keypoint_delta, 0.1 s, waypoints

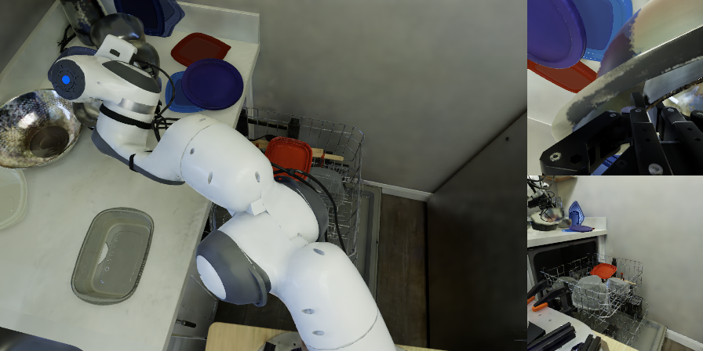R -328 697 648, 3 73 69, -95 24 -21, 10. Camera 825, 0 89 45, 100 0 0

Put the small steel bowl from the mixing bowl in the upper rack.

R501502500491503499510498503
